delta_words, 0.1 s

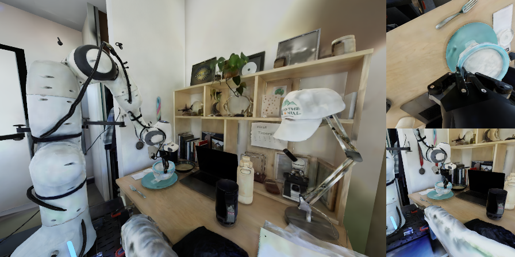R -188 382 788, -4 98 17, -39 -17 90, 12. Camera 505, 0 12 99, 100 0 0

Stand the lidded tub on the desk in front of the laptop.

R right 2 up 6 away 5 tipaway 0 close 12
